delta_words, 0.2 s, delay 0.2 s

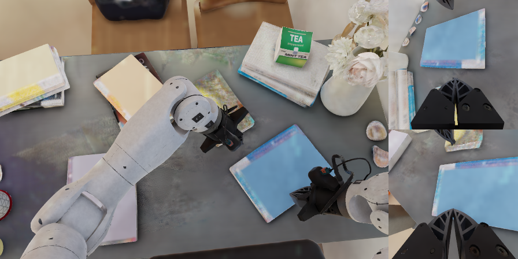R 253 814 111, -46 87 19, 74 25 62, 0. L 122 821 260, 55 83 -8, -70 41 -59, 0. Camera 881, 0 94 34, 100 0 0

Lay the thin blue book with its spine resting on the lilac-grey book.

R right 50 down 3 near 6 tipnear 2 cw 7 tipright 1 L right 57 up 5 away 23 tipaway 1 cw 7 tipright 1
